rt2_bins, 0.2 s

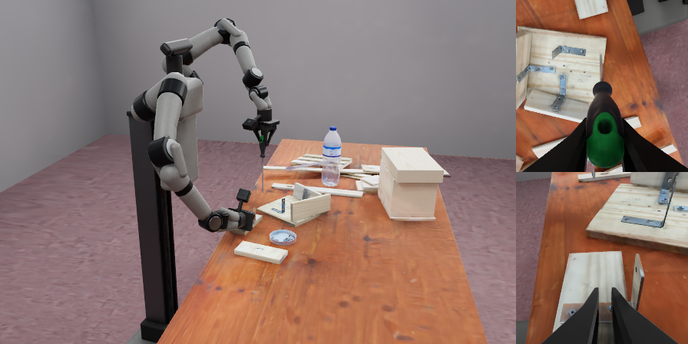R 293 -46 38, 4 95 -32, 100 -6 -6, 10. L 294 118 283, 0 0 -100, -95 30 0, 24. Camera 923 -1647 847, -33 88 -34, 94 35 0

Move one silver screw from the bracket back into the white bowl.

0 120 128 127 127 123 127 222 128 128 128 128 128 128 217
